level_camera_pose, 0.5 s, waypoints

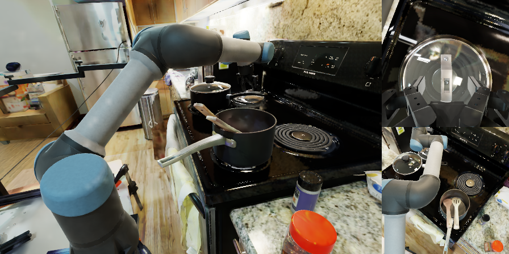R 298 296 999, 23 96 13, 51 0 -86, 68. Camera 404, -3 44 90, 100 8 0
R575574500523596513551500414068

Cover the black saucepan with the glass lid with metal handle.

R575573500523596514551500414068
